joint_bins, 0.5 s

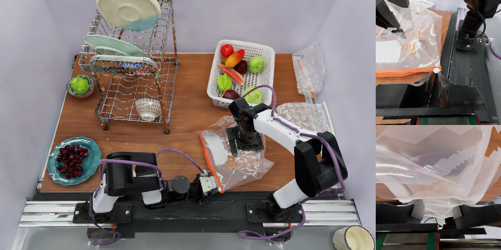R joints 25 88 55 -54 4 17, 207 -210 58, 6 -5 -100, 13 -99 6, 63. L joints -79 116 24 77 -3 -1, 84 -102 18, 23 -94 -26, -97 -24 1, 14. Camera -171 13 954, 49 -1 -87, 0 -100 1

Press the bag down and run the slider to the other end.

128 128 128 128 128 128 189 143 127 128 128 144 131 40
